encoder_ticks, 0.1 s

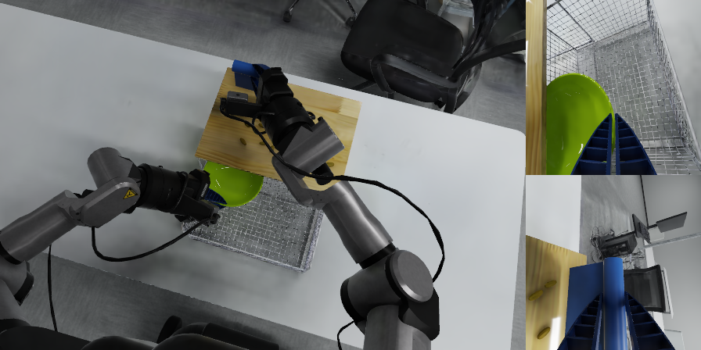R joints -70 -17 48 -58 148 -27 42, 647 113 291, 71 56 -41, 51 -2 86, 27. L joints -21 55 -26 -110 -102 -60 -15, 360 123 161, 18 -61 -77, -93 14 -33, 3. Camera 185 -32 1054, 29 8 -95, 27 -96 0
1253,1850,2597,1385,3727,1739,2531,27,1805,2679,1757,802,892,1367,1876,3

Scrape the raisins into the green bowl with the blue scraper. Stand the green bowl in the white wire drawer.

1262,1859,2602,1402,3733,1753,2529,0,1805,2679,1757,802,892,1367,1876,0
